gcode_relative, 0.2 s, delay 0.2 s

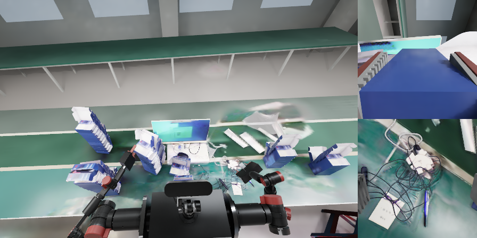R 316 -411 325, 59 -1 -81, 46 -81 35, 70. L 495 373 351, 93 -36 0, 0 0 100, 41. Camera -94 25 1356, 66 0 -75, -3 -100 -3

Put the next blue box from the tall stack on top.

T2 G91 G1 X-2.5 Y1.7 Z7.3 A0.0 B0.0 C0.0 S34.4
